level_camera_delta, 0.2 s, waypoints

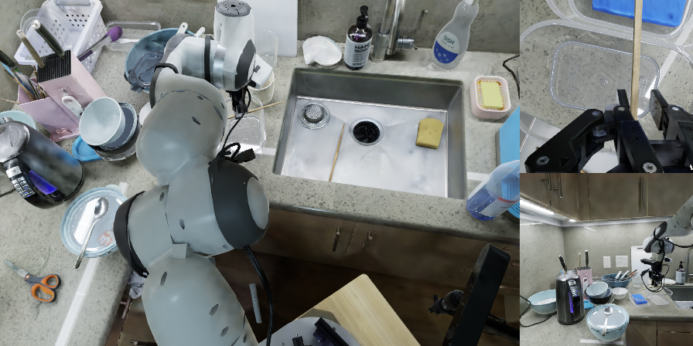R -160 860 615, -14 99 -4, -26 0 96, 27. Camera 964, -10 89 43, 99 11 0

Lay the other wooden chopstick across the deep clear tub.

R520460500500488499499
